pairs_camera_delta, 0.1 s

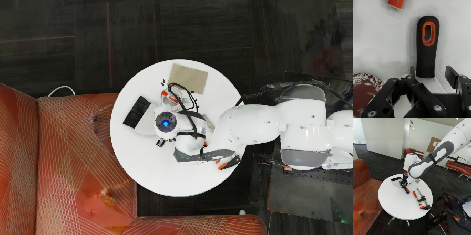R -35 69 1392, 0 16 99, -52 84 -14, 57. Camera 1422, -1 -16 -99

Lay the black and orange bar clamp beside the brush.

position x=+37 y=+4 z=-45 rotation rx=+0.1 ry=-1.1 rz=-9.9 grip=-11
